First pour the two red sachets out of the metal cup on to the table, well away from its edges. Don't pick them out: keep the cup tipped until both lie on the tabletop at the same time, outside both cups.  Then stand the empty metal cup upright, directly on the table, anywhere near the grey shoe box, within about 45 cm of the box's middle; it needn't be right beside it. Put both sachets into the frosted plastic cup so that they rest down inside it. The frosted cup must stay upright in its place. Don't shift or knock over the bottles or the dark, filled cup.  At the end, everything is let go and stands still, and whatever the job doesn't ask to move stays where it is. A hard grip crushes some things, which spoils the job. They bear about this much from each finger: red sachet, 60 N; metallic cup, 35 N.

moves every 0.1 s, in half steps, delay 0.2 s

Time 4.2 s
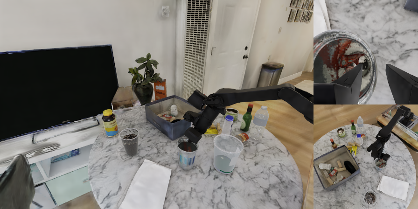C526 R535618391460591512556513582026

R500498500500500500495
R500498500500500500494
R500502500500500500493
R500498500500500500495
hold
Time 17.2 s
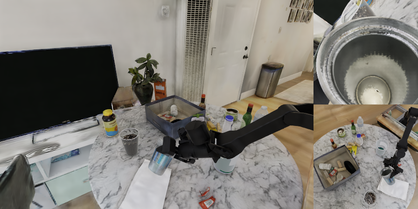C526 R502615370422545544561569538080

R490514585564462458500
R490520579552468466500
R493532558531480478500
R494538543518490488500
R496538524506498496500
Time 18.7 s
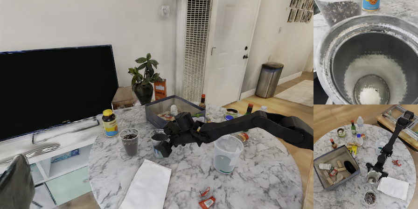C526 R499626399425551542550501587085

R517498492
R532490481
R542480474
R552470466502496494500
R556464461506492487500
R556472450513476471500
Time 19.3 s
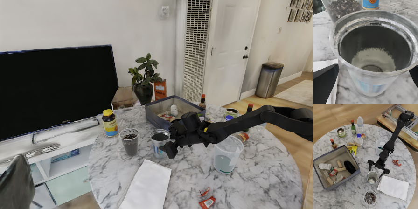C526 R506623395425551542549500587085

R555482443517462455500
R554500436518448443495
R553510433518440438495
R552516431516430442492
R552514431512428446500
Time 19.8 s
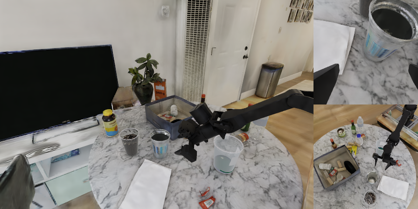C526 R520617382435571528518478596080

R553514432508424451492
R553512432502422455500
R554514430495420461495
R554514430493420465495
R549514436490426472495
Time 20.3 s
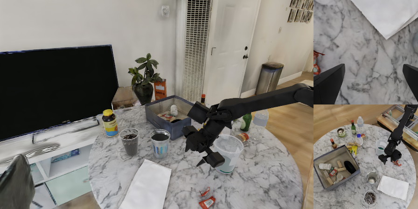C526 R532620366462593498446480581069

R545510441488432477500
R531506459489452484496
R522506475491468490500
R509504489495486496500
R502500494498496499505
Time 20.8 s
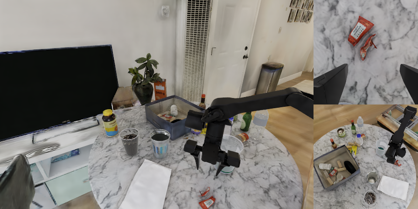C526 R542622353489596475409500541059

hold
hold
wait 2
R503510499498504499500
R503522499500506500500
R502544496500510500495
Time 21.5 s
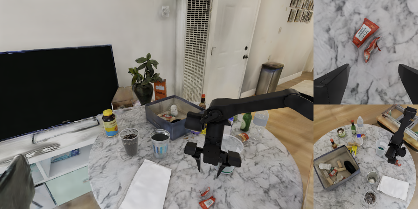C526 R543622352491596473407502537059

R500560496500514500495
R500566496500514500492
R501566494500512500493
R497552497499506502492
R497540497
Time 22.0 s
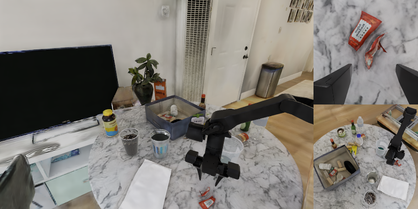C526 R544635351488596474411502546046

R496524498
R499518497
R498506499500500500495
R498502499500500500495
R500500500500500500492
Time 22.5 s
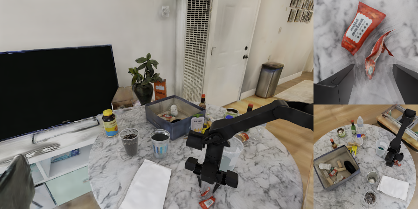C526 R544642350487596474412501548043

R500498500500500500492
R500500500500500500492
R500500500500500500492
R500500500500500500492
R500498500500500500492
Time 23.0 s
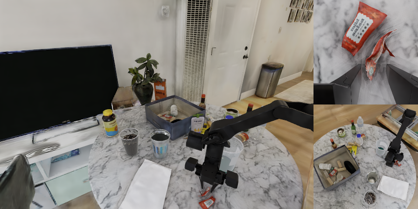C526 R544643350488596474412502548029

R502490501500500500493
R501480503500500500492
R503460503500500500495
R504444506500500500495
R505436509500500500495
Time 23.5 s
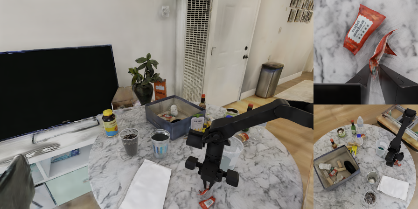C526 R544640350488596474412502548008

R505436509500500500495
R504452506500500500495
R503468503500500500495
R502486501500500500506
R502496501
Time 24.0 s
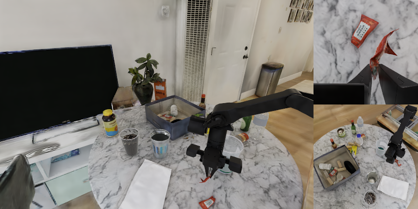C526 R545626352488596474412502548006

hold
hold
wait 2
R503484503502502501500
R508470508501506498500
R517438516502512494500
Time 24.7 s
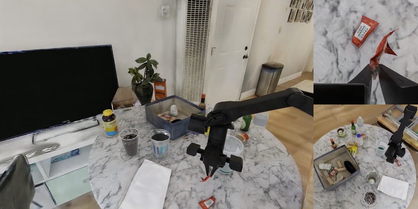C526 R545625352488596474412502548006

R524412521505516493500
R535398530506522492500
R543398538506528492500
R559424556509540489500
R568450569513548484500
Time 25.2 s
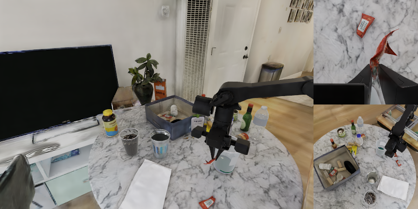C526 R550606357489597479419503559006

R579482580514558482500
R584502582516562483500
R567530566513548486500
R547550548508534491500
R522574525504518495500
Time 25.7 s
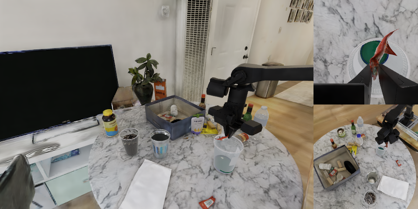C526 R568598375496600495454503589006

R507588509503508499500
R499586502
R500580500
R499562502
R499548502
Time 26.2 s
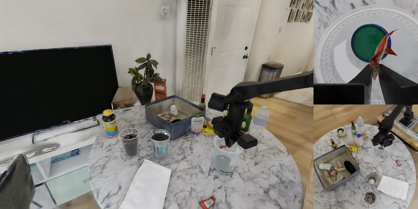C526 R572617379499600499464501593006

R499530502
R500520500
R502508501500500500516
R501502498499500497516
R500500500499500497510
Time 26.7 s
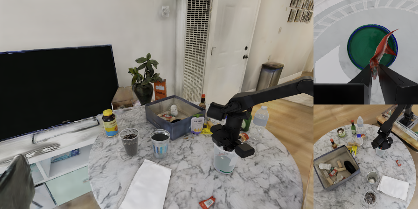C526 R572626379499600499464501593009

hold
hold
hold
hold
hold
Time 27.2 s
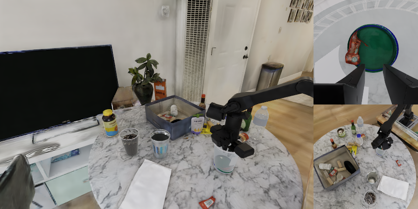C526 R572626379500600498464502593021

R500484500
R501470498
R501436498
R501410498
R490406483499500508500
R480418465498498514500
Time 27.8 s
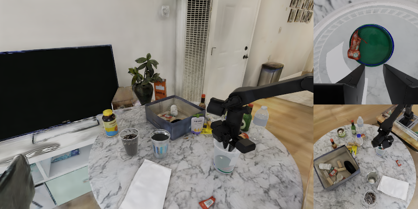C526 R572617379500600498464501593021

R459454434493496527515
R443482410489494535515
R432508395483492539518
R427516390483490540509
R436534401482490536514
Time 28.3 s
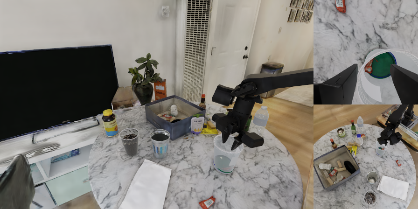C526 R564604365481598493461499592040

R447546416483490530506
R464560443487492520508
R472568460492492514500
R483556478495496507505
R491536485496498505500
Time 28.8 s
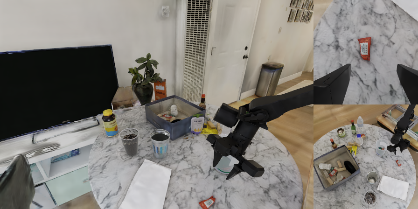C526 R551615345458588478455501589056

R496514494
R499506497
hold
hold
R498512499502500496500
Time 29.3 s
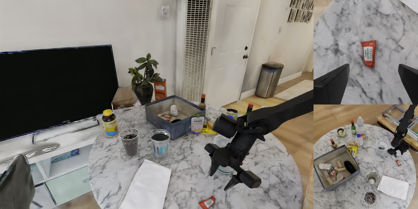C526 R549622342455586475453501588059

R494522498502498494500
R486546492503496493495
R482564490507494490495
R481570489507494490493
R482566490506496492500
R485554494
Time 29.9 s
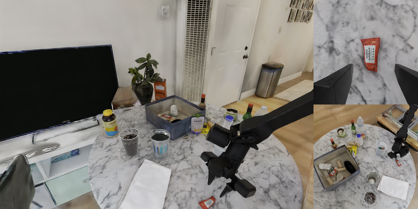C526 R547632340462589477451501587051

R489542495
R493526497
R494518498
R498508499500498500495
R500502500500500500495
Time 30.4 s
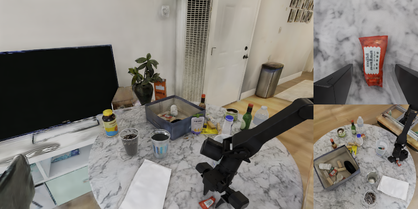C526 R544643339464591478449501586050

R500502500501500498492
R502504501501500498492
R503502499500500500492
R502502501500500500492
R501502498498500499492
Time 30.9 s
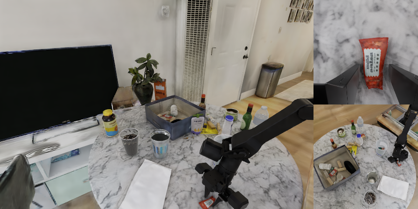C526 R543643339464591478449501586033

R500500500501500498492
R503490503500500500492
R505482504500500500492
R509462504500500500492
R509440504500500500492
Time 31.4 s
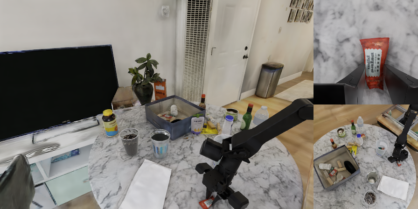C526 R544643339465591478449501586020

R511432505499500502495
R510432507499500502495
R507450503500500500506
R504464502
R503482499
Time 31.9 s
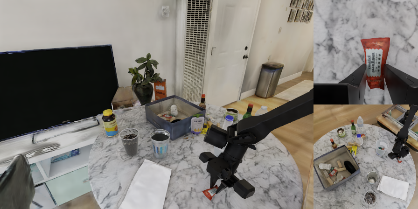C526 R547631340465591478450501586018

R500490500
R498496499
R498496499
R498496499
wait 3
R503486503
R505472509501504498500
R513442516501508494500
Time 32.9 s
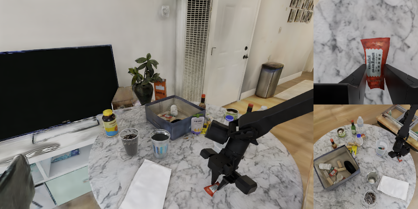C526 R547626341465591478450501586018

R518422525501512492500
R526402535502516490500
R530396541503520488500
R539414556505526483500
R547436568505532478500
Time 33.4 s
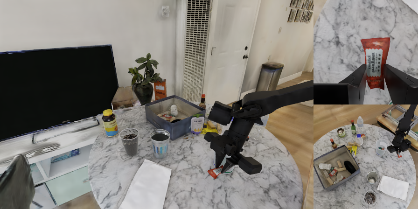C526 R551609347469593482458503591018

R561468587506540472500
R567486598506544470500
R566508596506542470500
R558516588506538472500
R541540561504528480500
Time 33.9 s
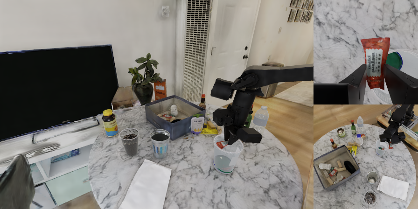C526 R564597367486599495489504599018

R528558542504518486500
R509578519501508494500
R501586507
R499584502
R497574501
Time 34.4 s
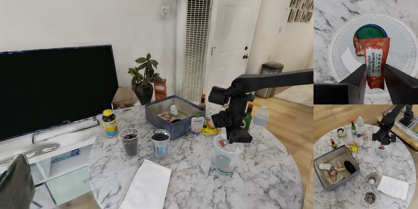C526 R572610378499600499507501600018

R497556501
R500544500
R500528500
R500518500
R500508500500500500516
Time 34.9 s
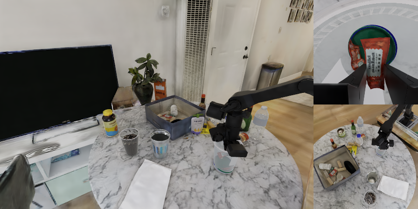C526 R572625378499600499507501600018

R500502500500500500516
R500500500500500500510
hold
hold
hold
